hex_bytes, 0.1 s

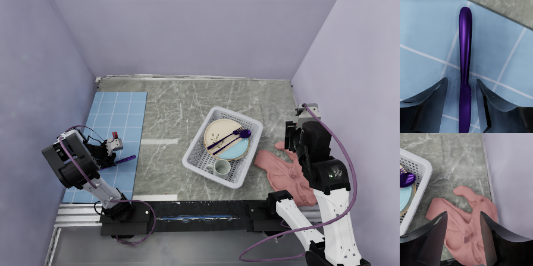R 352 653 377, 21 47 86, 96 -25 -10, 46. L -377 940 402, 56 80 22, 38 -1 -93, 39. Camera 970, 2 86 50, 100 -2 0

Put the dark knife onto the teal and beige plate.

80080080080080080077B7EB7FD81A800800800884
